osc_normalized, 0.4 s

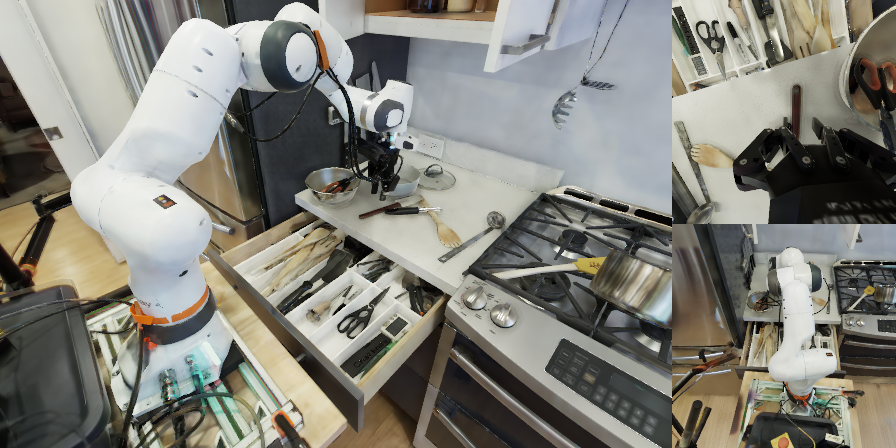R 667 122 76, -14 2 -99, 21 98 -1, 43. Camera -37 -506 632, 52 62 -58, 76 -65 -2

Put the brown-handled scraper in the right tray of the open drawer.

[-0.031, 0.011, -0.153, 0.000, 0.000, 0.000, -0.03]
